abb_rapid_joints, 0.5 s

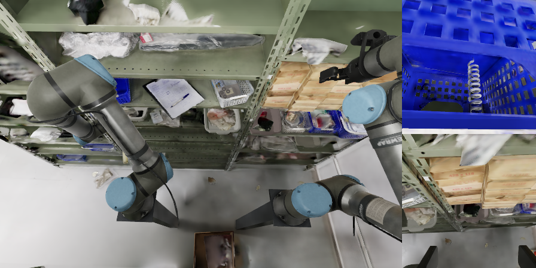R joints -74 -55 -110 -79 84 16, 374 -410 918, 48 1 -88, -2 -100 -2, 88. L joints -48 -126 -125 41 74 187, 620 627 594, 79 35 -51, -42 91 -3, 15. Camera -138 45 1442, 48 2 -88, 3 -100 -1
T_ROB_R: MoveAbsJ [-73.5,-54.6,-110.4,-78.5,84.0,16.0], vmax, fine, tool0;
T_ROB_R: g_MoveTo 87.6;
T_ROB_L: MoveAbsJ [-48.2,-125.6,-125.3,40.5,73.6,186.5], vmax, fine, tool0;
T_ROB_L: g_MoveTo 15.3;

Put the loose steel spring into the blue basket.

T_ROB_L: MoveAbsJ [-48.3,-125.7,-125.2,40.8,74.0,186.5], vmax, fine, tool0;
T_ROB_L: g_MoveTo 35.1;
